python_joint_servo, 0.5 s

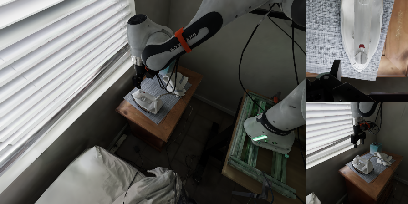R joints -6 32 18 -100 -13 130 19, 652 114 243, -1 0 -100, 1 100 0, 87. Camera 367 494 818, 26 -45 -86, -86 -51 0
arm.servo_j([-0.106, 0.557, 0.315, -1.748, -0.230, 2.274, 0.340])
arm.gripper.move(0.087)

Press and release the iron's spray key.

finish()
